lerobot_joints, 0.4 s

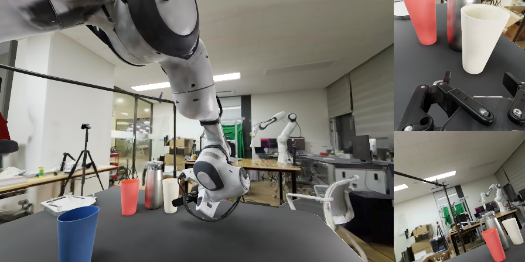R joints -32 52 18 -100 68 124 34, 654 15 82, 30 85 -44, 95 -32 2, 87. Camera 82 -324 340, 91 42 8, 42 -91 1
{"j1.pos": -32.4, "j2.pos": 52.0, "j3.pos": 18.3, "j4.pos": -100.4, "j5.pos": 67.9, "j6.pos": 123.7, "j7.pos": 33.9, "grip.pos": 100}

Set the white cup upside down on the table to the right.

{"j1.pos": -37.4, "j2.pos": 55.7, "j3.pos": 21.3, "j4.pos": -100.5, "j5.pos": 75.4, "j6.pos": 119.7, "j7.pos": 28.7, "grip.pos": 100}
